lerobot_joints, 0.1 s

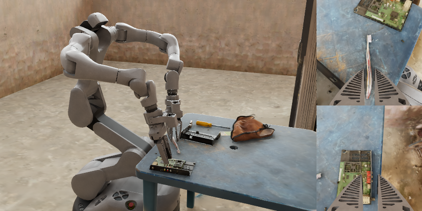R joints 11 -76 -94 -98 121 -54 -36, 538 -374 72, 30 1 -95, 4 -100 0, 41. L joints -12 21 101 -90 -99 56 17, 480 -80 26, 15 -28 -95, -88 -48 0, 26. Camera 956 -1671 824, -32 88 -34, 94 34 0
{"right_j1.pos": 10.8, "right_j2.pos": -75.8, "right_j3.pos": -93.7, "right_j4.pos": -98.5, "right_j5.pos": 120.7, "right_j6.pos": -53.5, "right_j7.pos": -36.0, "right_grip.pos": 34, "left_j1.pos": -11.7, "left_j2.pos": 20.9, "left_j3.pos": 101.5, "left_j4.pos": -89.8, "left_j5.pos": -98.5, "left_j6.pos": 56.0, "left_j7.pos": 16.6, "left_grip.pos": 22}

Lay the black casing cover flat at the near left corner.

{"right_j1.pos": 10.8, "right_j2.pos": -75.8, "right_j3.pos": -93.7, "right_j4.pos": -98.5, "right_j5.pos": 120.7, "right_j6.pos": -53.5, "right_j7.pos": -36.0, "right_grip.pos": 35, "left_j1.pos": -13.6, "left_j2.pos": 22.4, "left_j3.pos": 99.4, "left_j4.pos": -92.4, "left_j5.pos": -104.9, "left_j6.pos": 57.7, "left_j7.pos": 22.4, "left_grip.pos": 22}
